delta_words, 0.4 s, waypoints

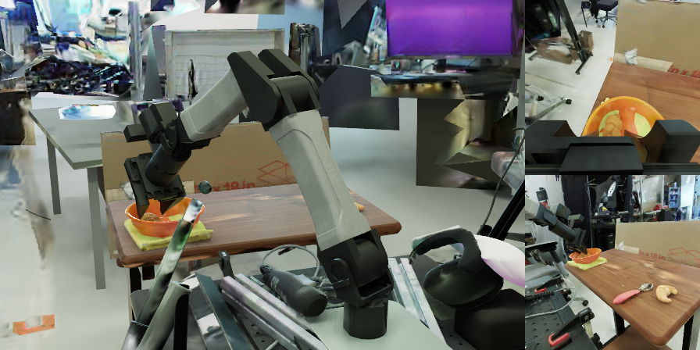R -225 450 1256, -44 65 62, 82 1 57, 48. Camera 501, 0 28 96, 100 0 0

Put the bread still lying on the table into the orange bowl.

R left 4 up 46 away 2 tipaway 3 ccw 1 tipleft 3 open 1
